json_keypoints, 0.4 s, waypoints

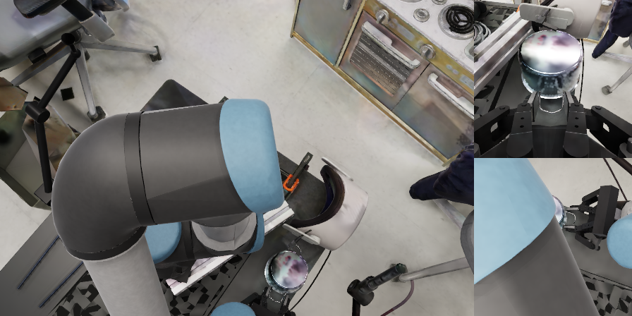R 267 -46 67, 13 67 -74, 98 -19 0, 32. Camera 188 -81 1073, -8 30 -95, 96 27 0
{"arm": {"points": [251.1, -126.3, 155.4, 241.0, -41.6, 67.1, 292.0, -51.3, 67.1]}}

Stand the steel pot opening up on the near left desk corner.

{"arm": {"points": [278.7, -56.7, 331.8, 276.8, -22.9, 216.2, 296.2, -27.6, 216.2]}}
